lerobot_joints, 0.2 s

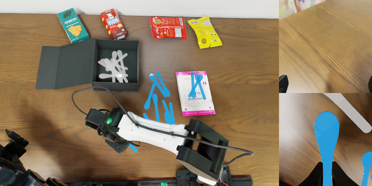R joints 61 110 74 -61 0 16, 160 25 56, -6 -9 -99, 70 -71 3, 11. L joints 49 29 12 -11 8 3, 181 430 141, 67 59 -46, 66 -75 1, 90. Camera 31 45 924, 33 -10 -94, -11 -99 7
{"right_j1.pos": 60.8, "right_j2.pos": 110.1, "right_j3.pos": 74.1, "right_j4.pos": -60.5, "right_j5.pos": -0.3, "right_j6.pos": 16.4, "right_grip.pos": 12, "left_j1.pos": 49.5, "left_j2.pos": 29.0, "left_j3.pos": 11.5, "left_j4.pos": -10.6, "left_j5.pos": 8.5, "left_j6.pos": 3.0, "left_grip.pos": 100}

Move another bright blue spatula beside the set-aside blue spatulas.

{"right_j1.pos": 60.7, "right_j2.pos": 106.6, "right_j3.pos": 78.3, "right_j4.pos": -63.0, "right_j5.pos": -0.2, "right_j6.pos": 16.3, "right_grip.pos": 0, "left_j1.pos": 49.5, "left_j2.pos": 29.0, "left_j3.pos": 11.5, "left_j4.pos": -10.6, "left_j5.pos": 8.5, "left_j6.pos": 3.0, "left_grip.pos": 100}
